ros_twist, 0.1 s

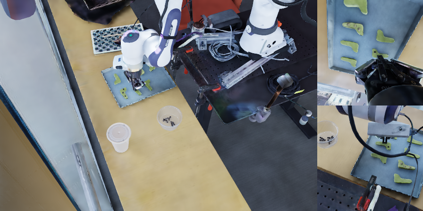R 591 -66 28, 0 0 -100, -36 93 0, 6. Camera 849 869 1241, -22 -54 -82, -93 38 0

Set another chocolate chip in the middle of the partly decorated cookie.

twist: {linear: {x: 0.000, y: 0.000, z: 0.000}, angular: {x: 0.00, y: 0.00, z: 0.00}}
gripper: {position: 0.000}
